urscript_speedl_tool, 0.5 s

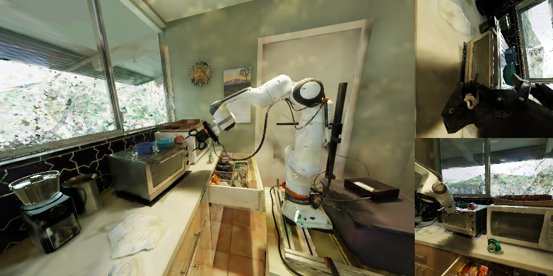R -133 226 815, -85 48 -21, -52 -82 23, 88. Camera 503, -1 22 98, 100 5 0

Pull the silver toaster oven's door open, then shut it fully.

speedl(in_tool([-0.004, 0.003, 0.126, 0.00, 0.01, 0.01]), a=5)
rq_move(24)
